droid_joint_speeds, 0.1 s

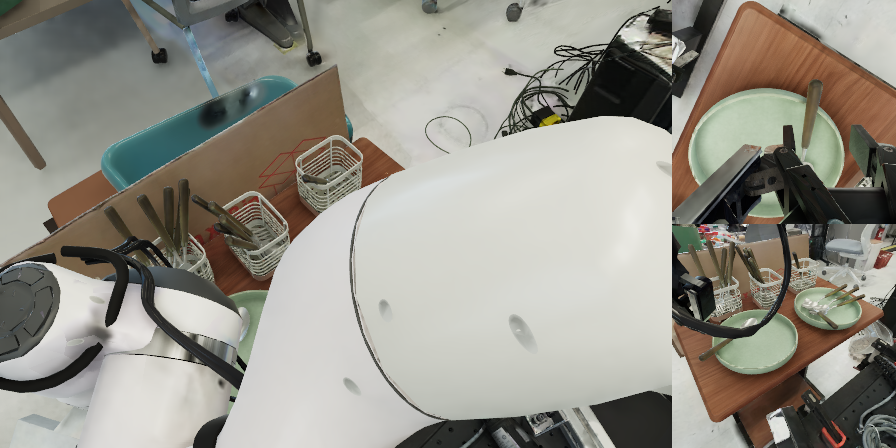R joints 16 20 15 -118 -19 136 101, 519 279 139, 7 -11 -99, 83 55 0, 46. Camera 236 252 822, 42 -35 -84, -64 -77 0

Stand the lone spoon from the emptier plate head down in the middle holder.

[0.01, 0.06, -0.02, 0.00, -0.03, 0.05, 0.01, 0.48]
